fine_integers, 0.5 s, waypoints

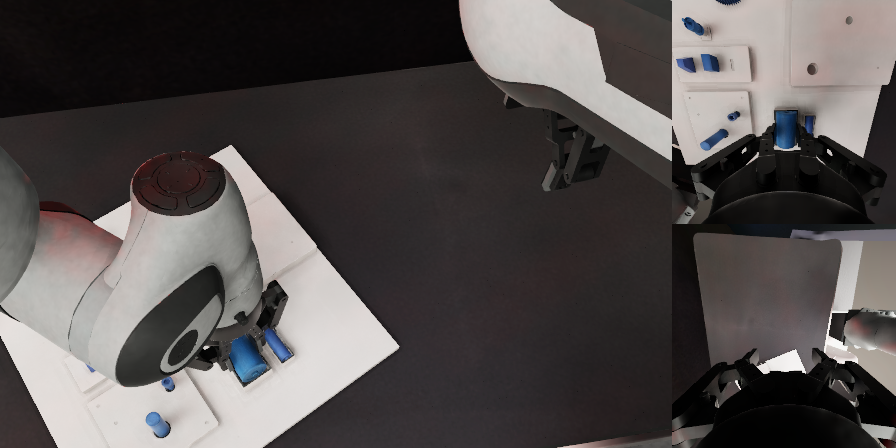R 339 -252 316, 2 -1 -100, -100 -3 -2, 85. L 310 47 44, -2 -1 -100, 40 -92 0, 30. Camera 1 -6 797, 51 -10 -85, -20 -98 0
33933,-25212,31556,-22477,21829,-382,8495,30958,4683,4445,30661,6434,-391,3007

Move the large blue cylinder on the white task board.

33933,-25213,31557,-22477,21829,-383,8500,31052,4809,4288,30635,6720,-293,3
